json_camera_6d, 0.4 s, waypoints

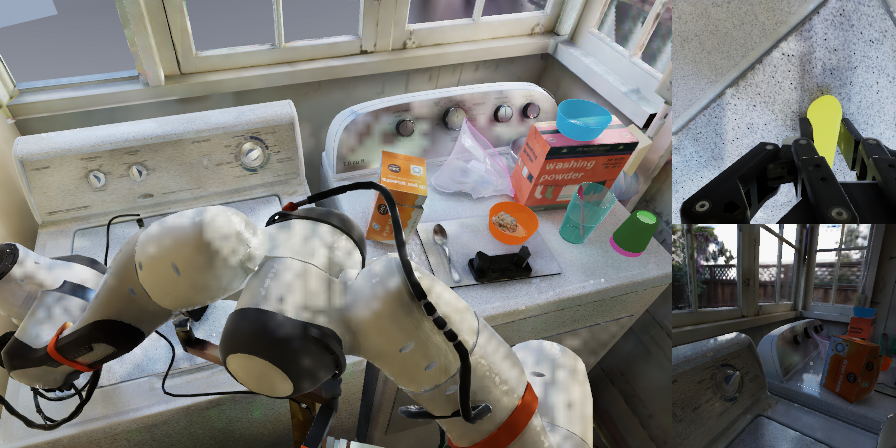R -468 250 917, 0 57 82, -90 -36 24, 22. Camera 869, 2 -68 -73
{"arm": {"position": [-0.468, 0.250, 0.917], "rotation": [-0.430, 0.740, -0.517, -0.903, -0.355, 0.242], "gripper": 0.022}}

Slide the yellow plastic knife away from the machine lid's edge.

{"arm": {"position": [-0.427, 0.316, 0.839], "rotation": [0.024, 0.827, -0.561, -0.997, -0.022, -0.076], "gripper": 0.000}}
